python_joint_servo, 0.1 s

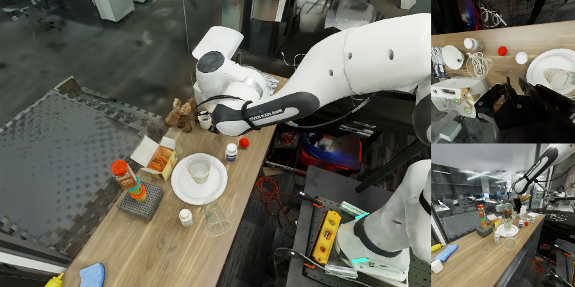R joints 0 16 -10 -115 -15 130 0, 586 -142 164, -2 -23 -97, 2 97 -23, 26. Camera 387 364 835, 23 -52 -82, -91 -41 0
arm.servo_j([0.007, 0.271, -0.177, -2.004, -0.267, 2.264, 0.002])
arm.gripper.move(0.026)

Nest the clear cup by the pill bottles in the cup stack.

arm.servo_j([-0.057, 0.249, -0.194, -2.038, -0.236, 2.313, -0.117])
